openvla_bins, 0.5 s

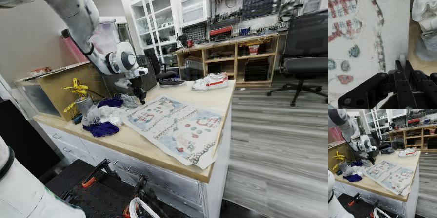R -134 -43 842, 23 85 47, -66 -22 72, 9. Camera 381, -21 -86 -47

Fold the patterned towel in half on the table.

111 48 89 127 128 129 1
